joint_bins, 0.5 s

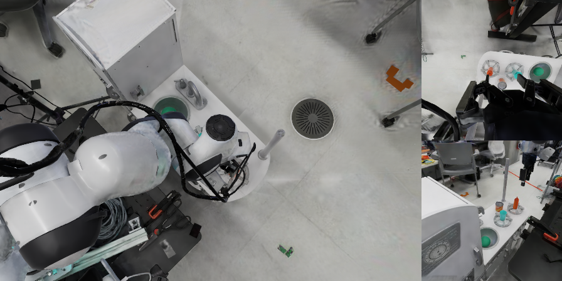R joints -14 32 1 -123 -10 153 -15, 529 -132 272, -6 -5 -100, -17 98 -4, 78. Camera 391 -257 1376, 15 17 -97, 75 -66 0

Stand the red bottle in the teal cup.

118 162 132 155 128 138 111 226
